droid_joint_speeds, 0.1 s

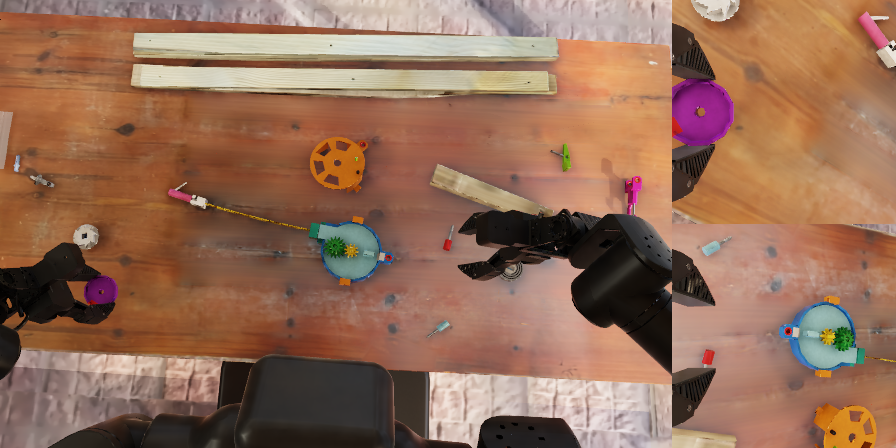R joints -40 -92 45 -134 -35 35 60, 339 -247 130, 0 42 -91, 100 0 0, 59. L joints -98 125 -111 -135 17 40 -60, 221 440 52, 15 -21 -97, -83 -56 0, 62. Camera 141 -22 1122, 22 2 -97, 7 -100 0

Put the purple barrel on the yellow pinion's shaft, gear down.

[0.00, 0.00, 0.00, 0.00, 0.00, 0.00, 0.00, 0.44, -0.03, -0.63, -0.07, -0.40, 0.00, 0.22, 0.05, 0.80]
